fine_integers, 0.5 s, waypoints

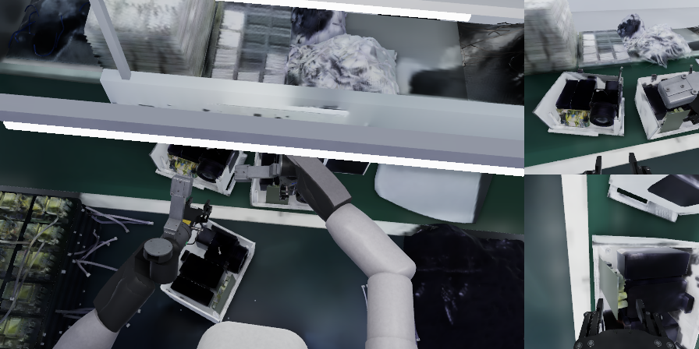R 589 -23 120, 23 5 -97, 97 1 23, 47. L 476 199 206, 78 -13 -62, -15 -99 2, 40. Camera 44 12 1291, 44 2 -90, 9 -100 2
58906,-2340,11978,21078,21323,2900,4735,47635,19936,20579,27507,-1947,13334,4043

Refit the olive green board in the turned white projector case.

59154,-2245,9995,21073,21337,2853,4662,47633,19915,20580,27515,-1964,13340,4055
